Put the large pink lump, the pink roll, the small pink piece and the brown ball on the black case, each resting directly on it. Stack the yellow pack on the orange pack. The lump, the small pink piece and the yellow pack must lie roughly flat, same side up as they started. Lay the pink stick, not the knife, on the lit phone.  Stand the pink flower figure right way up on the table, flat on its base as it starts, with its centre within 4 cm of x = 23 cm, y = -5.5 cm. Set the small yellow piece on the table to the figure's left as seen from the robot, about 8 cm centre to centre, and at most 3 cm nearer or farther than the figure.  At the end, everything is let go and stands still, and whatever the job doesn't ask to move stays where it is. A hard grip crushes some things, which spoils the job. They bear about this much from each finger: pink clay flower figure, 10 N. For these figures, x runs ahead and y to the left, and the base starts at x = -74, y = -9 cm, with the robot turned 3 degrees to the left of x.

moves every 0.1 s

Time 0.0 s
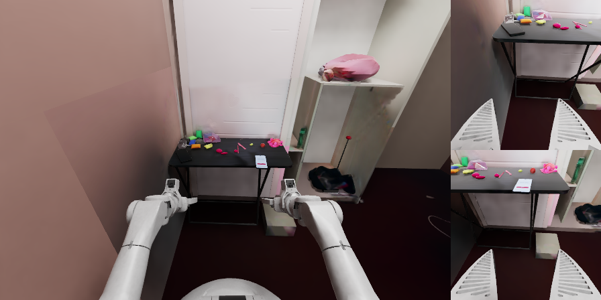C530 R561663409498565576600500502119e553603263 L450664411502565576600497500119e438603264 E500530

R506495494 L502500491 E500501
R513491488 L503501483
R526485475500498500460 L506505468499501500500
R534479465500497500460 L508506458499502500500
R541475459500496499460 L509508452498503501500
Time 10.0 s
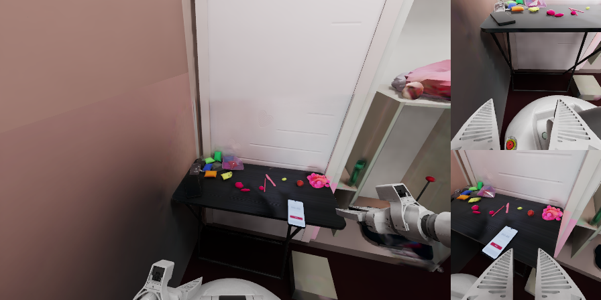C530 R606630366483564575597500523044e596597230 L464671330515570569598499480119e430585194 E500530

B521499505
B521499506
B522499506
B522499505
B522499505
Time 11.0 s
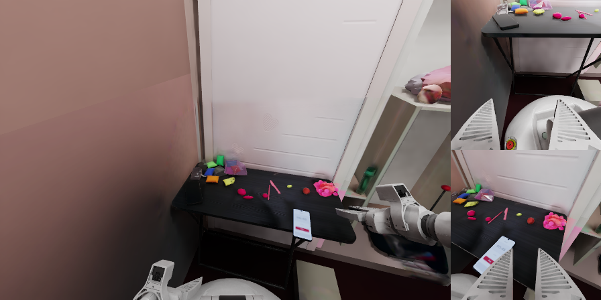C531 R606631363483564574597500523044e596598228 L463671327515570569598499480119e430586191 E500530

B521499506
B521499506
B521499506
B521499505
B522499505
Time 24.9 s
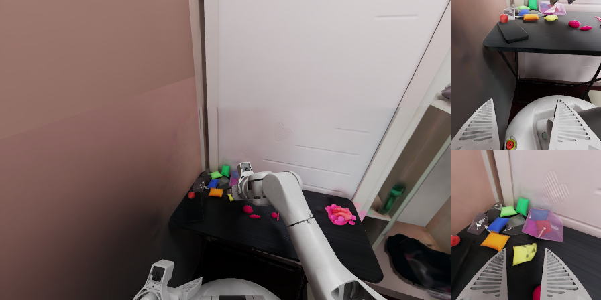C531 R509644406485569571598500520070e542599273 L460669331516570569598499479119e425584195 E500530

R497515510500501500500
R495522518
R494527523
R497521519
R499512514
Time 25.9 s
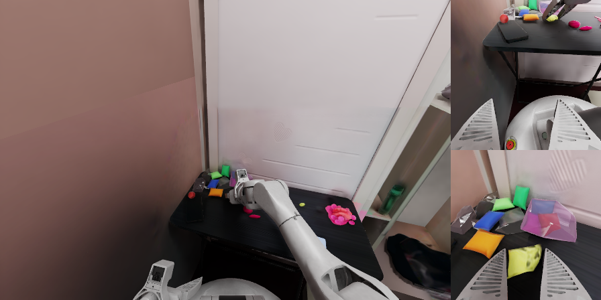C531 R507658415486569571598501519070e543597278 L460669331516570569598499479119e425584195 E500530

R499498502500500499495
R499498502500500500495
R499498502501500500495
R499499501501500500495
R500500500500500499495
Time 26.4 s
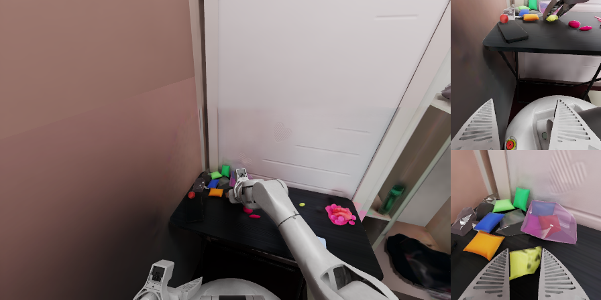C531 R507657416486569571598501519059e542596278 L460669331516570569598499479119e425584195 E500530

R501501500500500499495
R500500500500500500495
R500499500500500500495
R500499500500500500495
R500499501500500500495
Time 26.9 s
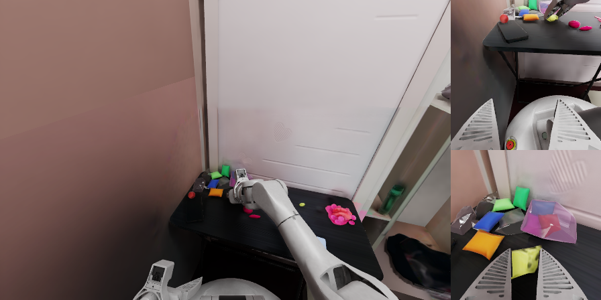C531 R507657416486569571598500519052e542596278 L460669331516570569598499479119e425584195 E500530

R500499500500500500495
R500500500500500500495
R502490500500500500507
R504480499
R503474500
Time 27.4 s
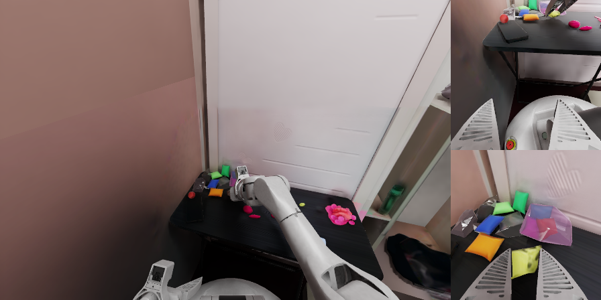C531 R508652415487569571598500519052e542596279 L460669331516570569598499479119e425584195 E500530

R500474501
R499484501
R499494501
hold
hold
R491499502500498501500
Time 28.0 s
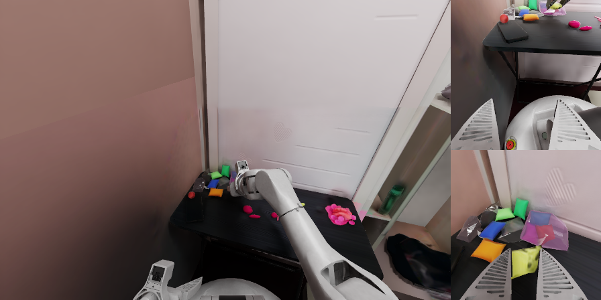C531 R508647415486569571598500519052e542595280 L460669331516570569598499479119e425584195 E500530

R483499503500496501500
R466500506500488500500
R456500509500480500500
R460500512501483500500
R467501514501488499500
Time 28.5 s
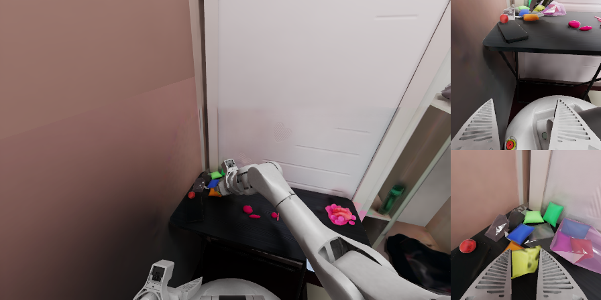C531 R489649417469570565591501542052e545592288 L460669331516570569598499479119e425584195 E500530

R477504508501494500500
R492505507
R496507502
R498504501
R498501501500499500517
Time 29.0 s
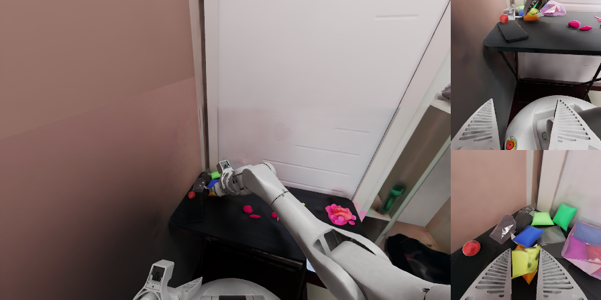C531 R485652419467569564589501545055e544590291 L460669331516570569598499479119e425584195 E500530

R498500501500499500517
R499500501500500500510
hold
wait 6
R500491500
R500482500
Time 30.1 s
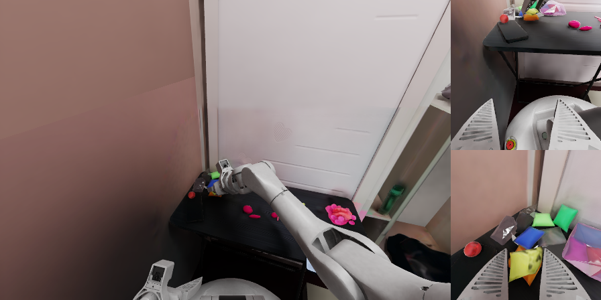C531 R484650420467569564589500545067e545590291 L460669331516570569598499479119e425584195 E500530

R508475494500499500484
R515474488500499500484
R531485477497494497494
R541496467494488495500
R553503465492483493500
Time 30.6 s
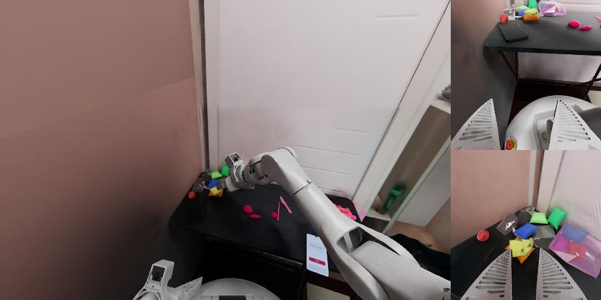C531 R495641409461574556582500557050e559590292 L460669331516570569598499479119e425584195 E500530

R555504465492481492500
R561503469492481491500
R559503469492481491500e577460513
R557499476495484492500e565460506
R555495482497488494500
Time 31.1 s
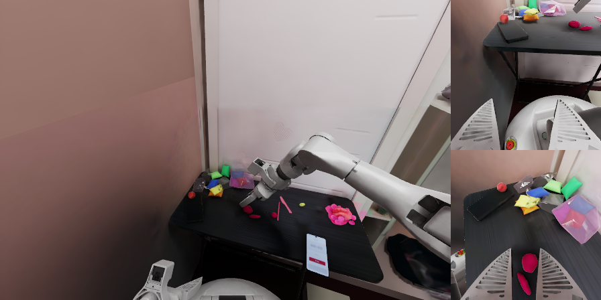C531 R520644390457585530558501581050e592577297 L460669331516570569598499479119e425584195 E500530

R537496486498493496500
R525497491500498498500
R511499494
R503501495
R499500497
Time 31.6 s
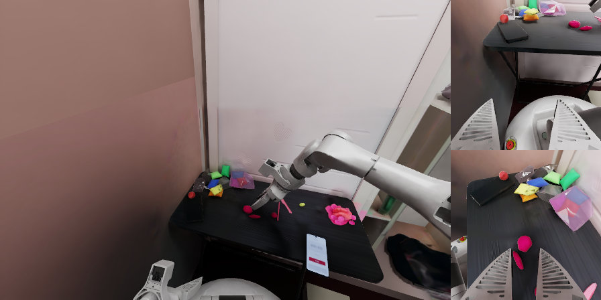C531 R528644388458587528555499584050e600573295 L460669331516570569598499479119e425584195 E500530

R499499498
R499499498
R499499497
R499500498
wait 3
R496508502
R492515505
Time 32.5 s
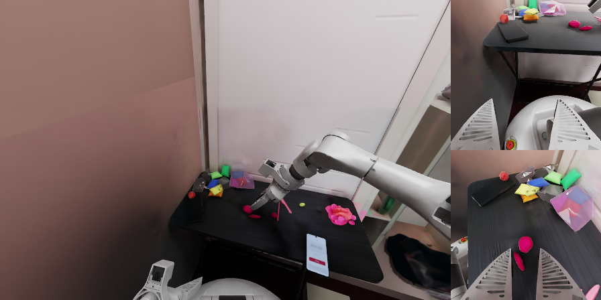C531 R527645388458586527555500584050e599574295 L460669331516570569598499479119e425584195 E500530

R486525509
R482531512
R484524510
R489515508
R494508506501500500495
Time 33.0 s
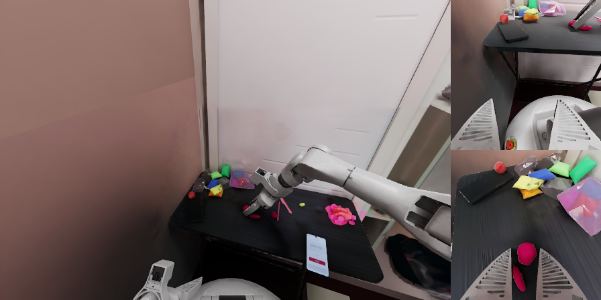C531 R521657391457586527555501584049e592577297 L460669331516570569598499479119e425584195 E500530

R496504505501500500495
R499503503500499499495
R500503502
R499499503501500500495
R499499502501500500495
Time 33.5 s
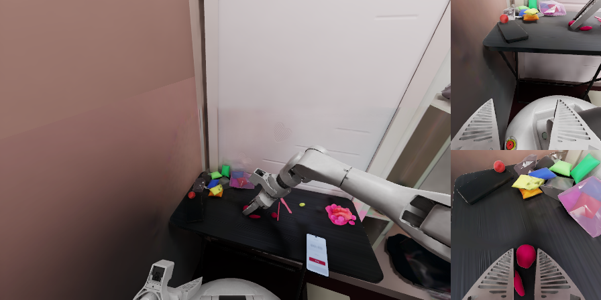C531 R520658392458587527555501584040e591578298 L460669331516570569598499479119e425584195 E500530

R500499502501500500495
R500499502501500500495
R500500501501500499495
R501500501500500499495
R501501500500500500495
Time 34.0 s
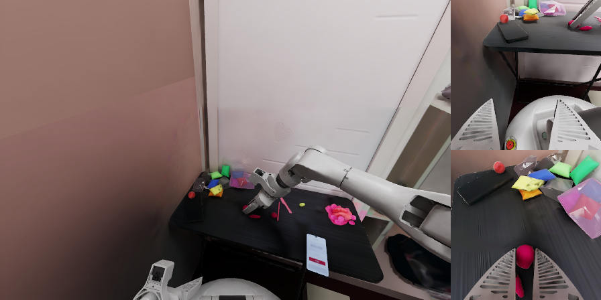C531 R520657392458586527555500584034e591578297 L460669331516570569598499479119e425584195 E500530

R500500500500500500495
R500500500500500500495
R500494500500500500508
R500488500
R500476501
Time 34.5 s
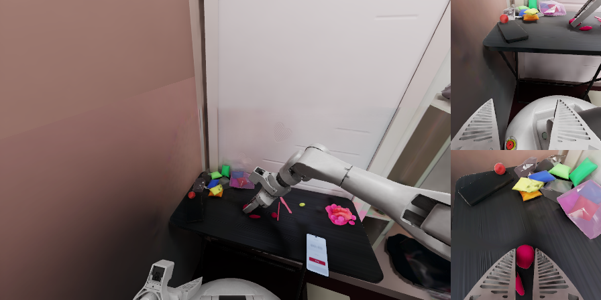C531 R520655392458587527555500584034e591577298 L460669331516570569598499479119e425584195 E500530

R500469501
R500473501
R500480501
R500489500
R500495500e504494503
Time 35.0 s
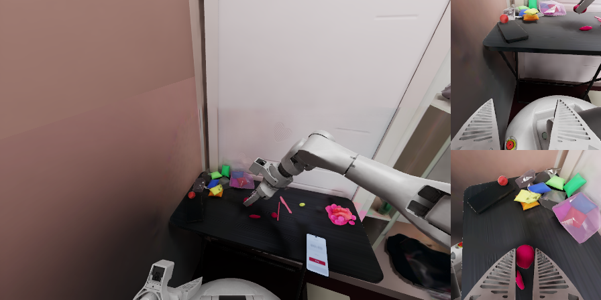C531 R520646392458587527555500584034e593574300 L460669331516570569598499479119e425584195 E500530

R500498499
R501497502
R499498501
R498499500
R498499500
hold
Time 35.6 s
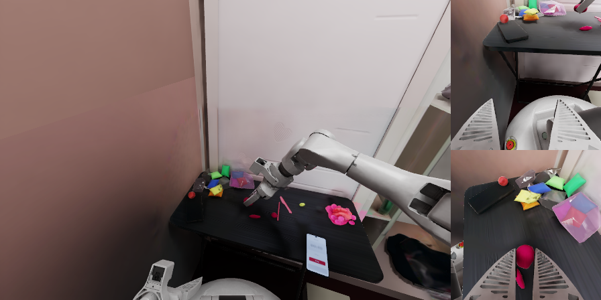C531 R520645392458586527555500584034e593573300 L460669331516570569598499479119e425584195 E500530

hold
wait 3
R491500499
R482499497
R465499493499496500500
R452499492500493500500
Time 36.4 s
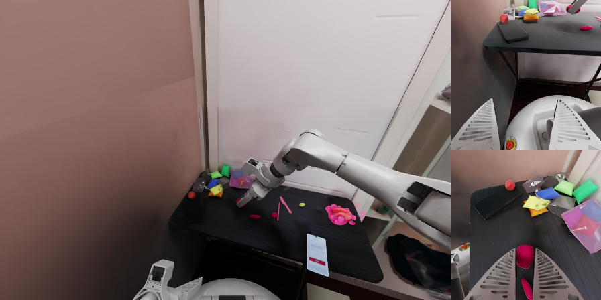C531 R510645390457586525551501586034e588574303 L460669331516570569598499479119e425584195 E500530

R443498493500491500500
R440498492500491500500
R438495493500490500500
R437496492500489500500
R437497494501491501500
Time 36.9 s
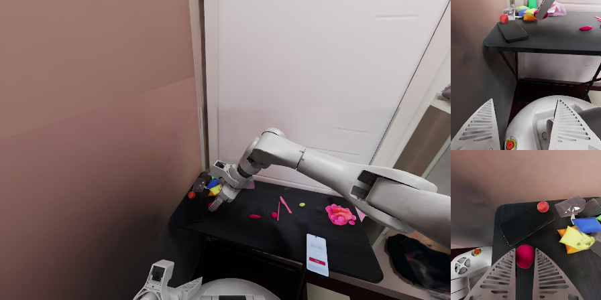C531 R480646385453587517536501593034e571572310 L460669331516570569598499479119e425584195 E500530

R438500494501493501500
R453511494501496500500
R467519496
R485520498e486502498
R495518498e495502499
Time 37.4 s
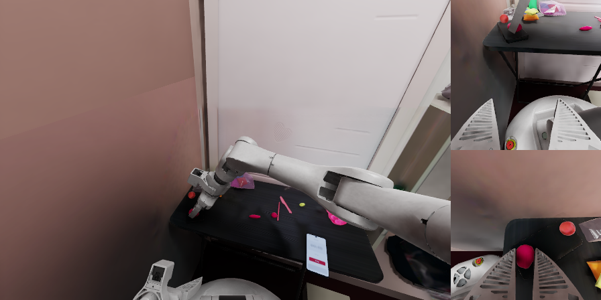C531 R463652383452586515531500595034e557573311 L460669331516570569598499479119e425584195 E500530

R501509502
R500504501
R501503499499500500514
R501503499499500500511
R501502499500500500505
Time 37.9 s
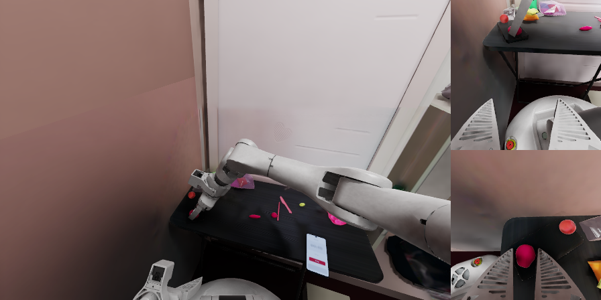C531 R463654383452586515531500595044e557573311 L460669331516570569598499479119e425584195 E500530

hold
hold
R501502500
hold
hold
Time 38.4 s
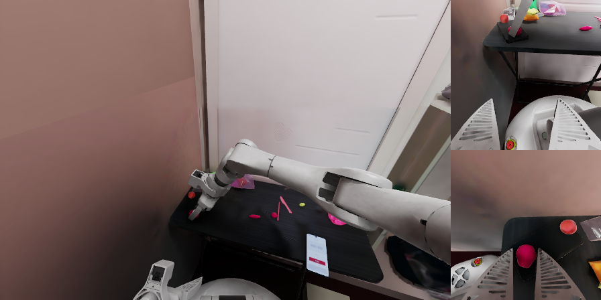C531 R463654383452586515531500595044e557573311 L460669331516570569598499479119e425584195 E500530

hold
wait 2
R500491500
R500482500
R511473502500500500494
R522470502500500500494
